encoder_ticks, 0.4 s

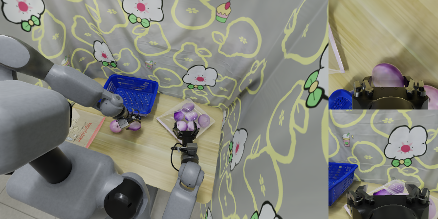R joints -97 63 71 135 38 -35 -27, 419 -309 176, 92 29 -26, 31 -95 0, 88. L joints 106 81 -78 -119 -58 27 28, 353 -33 70, 19 -12 -97, -69 69 -22, 70. Camera -10 -332 942, 51 16 -85, 31 -95 0
943,2763,2861,3589,2478,1649,1745,88,3259,2971,1157,688,1390,2353,2363,70

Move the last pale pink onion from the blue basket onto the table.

943,2763,2861,3589,2478,1649,1745,88,3289,2985,1169,691,1397,2361,2334,44
